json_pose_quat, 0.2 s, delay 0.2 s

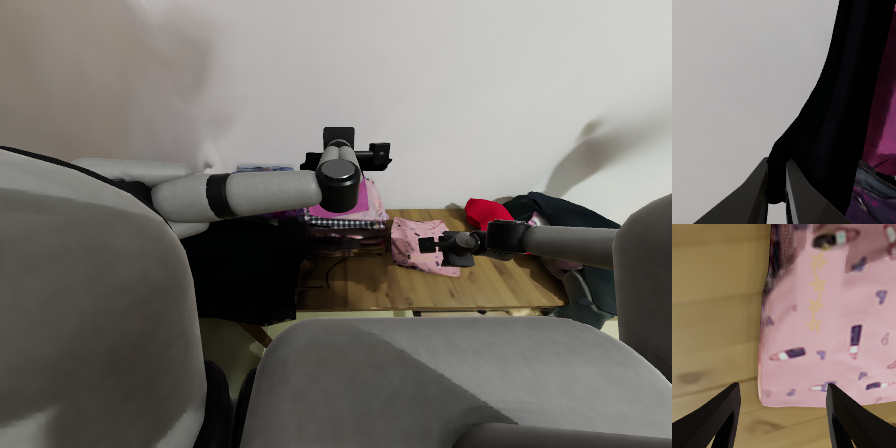R 409 -293 115, 28 -3 -96, 96 -9 28, 48. L 546 45 412, 95 -3 -30, -30 0 -95, 9. Base. Camera 64 58 624, 70 -1 -71, -1 -100 0
{"right": {"position": [0.409, -0.293, 0.115], "rotation": [0.104, 0.731, 0.667, 0.094], "gripper": 0.048}, "left": {"position": [0.546, 0.045, 0.412], "rotation": [0.409, -0.565, 0.575, -0.428], "gripper": 0.009}, "base": [0.000, 0.000, 0.000]}

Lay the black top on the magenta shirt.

{"right": {"gripper": 0.049}, "left": {"position": [0.510, 0.048, 0.340], "rotation": [0.322, -0.620, 0.632, -0.336], "gripper": 0.000}}
